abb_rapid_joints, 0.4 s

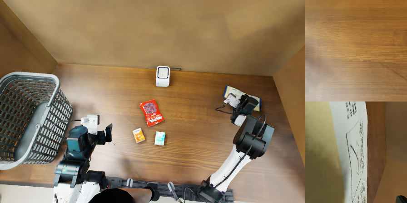R joints -27 133 76 33 0 -91, 535 -531 47, 80 -41 -43, 38 -20 90, 60. L joints 0 32 39 -42 -2 -1, 233 259 223, 81 4 -58, 4 -100 0, 105. Camera 16 -3 900, 47 4 -88, 8 -100 0
T_ROB_R: MoveAbsJ [-27.1,133.5,75.6,32.7,-0.3,-91.2], vmax, fine, tool0;
T_ROB_R: g_MoveTo 59.7;
T_ROB_L: MoveAbsJ [0.1,32.4,38.7,-42.1,-2.1,-1.5], vmax, fine, tool0;
T_ROB_L: g_MoveTo 105.5;

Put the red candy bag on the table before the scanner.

T_ROB_R: MoveAbsJ [-27.4,134.1,75.6,33.3,-0.1,-91.3], vmax, fine, tool0;
T_ROB_R: g_MoveTo 60.0;
T_ROB_L: MoveAbsJ [0.1,31.8,38.1,-41.9,-2.1,-1.1], vmax, fine, tool0;
T_ROB_L: g_MoveTo 107.0;
